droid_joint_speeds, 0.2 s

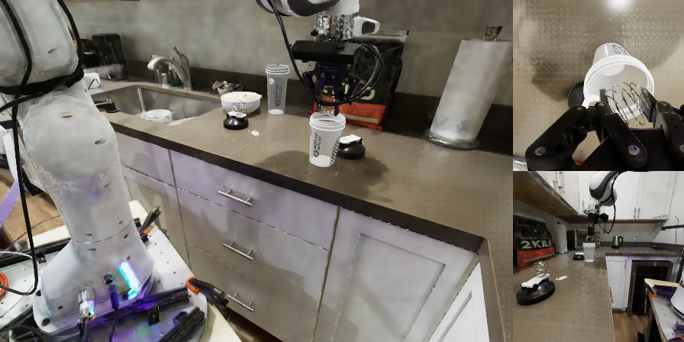R joints -1 -5 -12 -124 5 127 -32, 547 -103 156, 15 5 -99, -30 95 0, 42. Camera -22 -502 368, 55 66 -51, 77 -64 0

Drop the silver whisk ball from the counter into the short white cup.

[0.00, 0.01, 0.00, 0.01, 0.00, -0.02, 0.03, 0.98]
